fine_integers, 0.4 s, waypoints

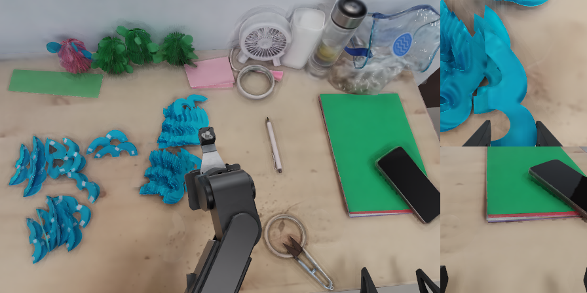R 449 -238 62, 94 -2 -35, -2 -100 1, 99. L 623 110 50, 33 22 -92, 26 -96 -13, 32. Camera 458 98 666, 37 -2 -93, 1 -100 3
44910,-23779,6189,25692,-156,17807,9929,62305,11010,4976,-28899,-3510,-5403,3179

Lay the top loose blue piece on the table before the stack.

44839,-23848,5991,25692,-156,17807,9928,51224,15739,5789,-28839,-3494,-5456,2838
